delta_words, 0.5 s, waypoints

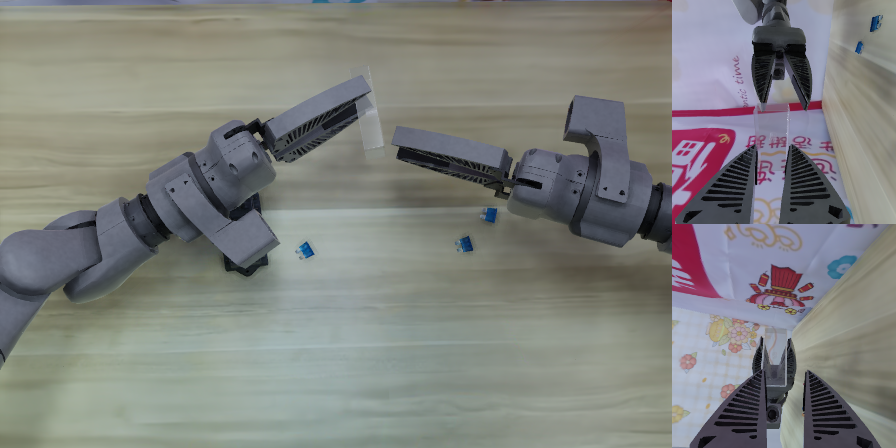R 91 651 263, -94 14 32, 19 98 12, 50. L 33 639 312, 86 -15 49, 12 99 10, 40. Base. Camera 786, 2 96 26, 100 -2 0

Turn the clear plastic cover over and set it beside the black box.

R right 33 down 33 away 3 tipaway 9 ccw 12 tipright 26 open 2 L left 15 down 32 near 2 tipaway 4 cw 5 tipleft 16 close 3 B500500500
